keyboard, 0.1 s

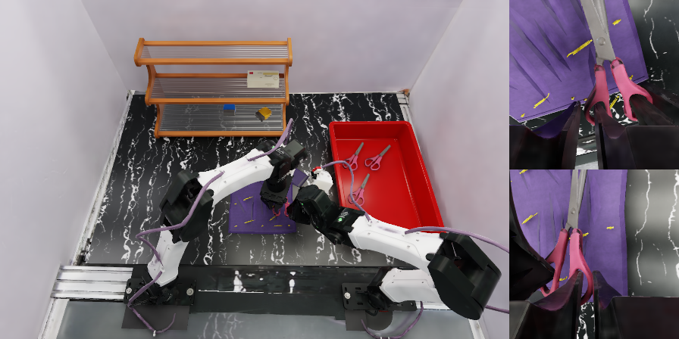R 109 874 379, -30 67 68, 90 43 -2, 11. L 55 871 389, 11 99 7, 93 -8 -36, 14. Camera 947, -1 86 51, 100 1 0

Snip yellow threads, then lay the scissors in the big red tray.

R> x11 L> f1 x1
